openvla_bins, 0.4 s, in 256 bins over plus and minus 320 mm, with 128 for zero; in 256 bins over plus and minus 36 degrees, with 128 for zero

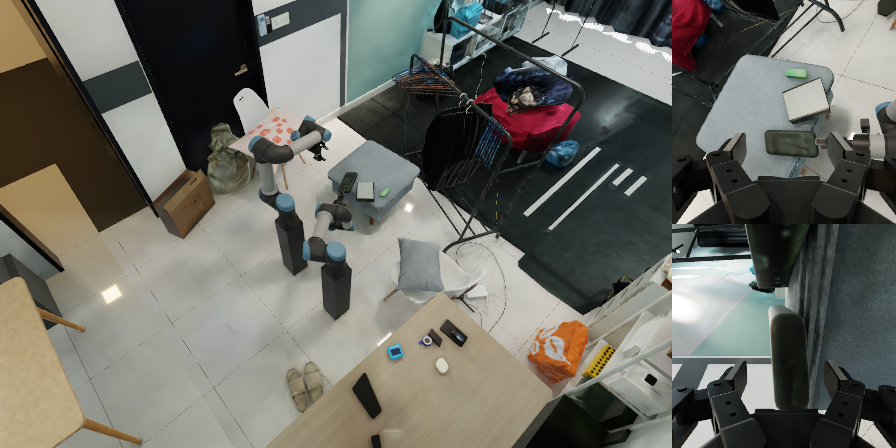R 57 -245 3100, 37 -74 55, 0 60 80, 66. L -71 -484 2679, 67 27 69, -21 96 -18, 70. Camera 2728, 0 -60 -80

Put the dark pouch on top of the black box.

130 125 131 128 128 128 197 128 128 128 128 128 128 211
